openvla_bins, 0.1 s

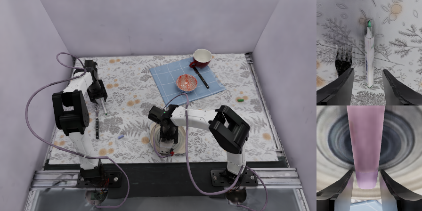R 55 128 999, 2 49 87, -100 -7 7, 31. L -312 -28 1071, -8 30 95, 92 -34 19, 36. Camera 943, -3 -52 -86

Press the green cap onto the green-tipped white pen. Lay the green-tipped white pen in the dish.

128 126 123 128 128 128 103 128 128 128 128 128 128 100
